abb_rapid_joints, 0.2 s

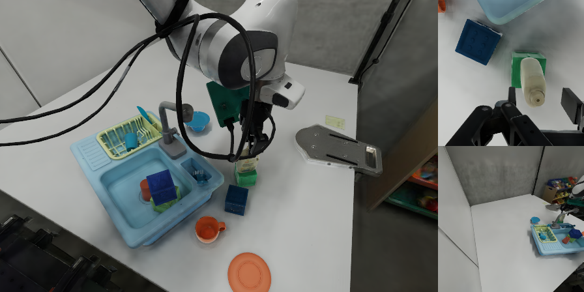R joints -23 42 -2 -101 2 143 29, 598 -276 143, -1 0 -100, 81 58 0, 55. Camera 201 -360 557, 64 27 -72, 41 -91 2
MoveAbsJ [-22.7,42.4,-2.3,-100.6,2.4,142.7,28.9], vmax, fine, tool0;
g_MoveTo 55.3;

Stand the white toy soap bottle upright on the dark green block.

MoveAbsJ [-22.6,39.7,-2.4,-101.5,2.3,140.9,29.0], vmax, fine, tool0;
g_MoveTo 87.8;
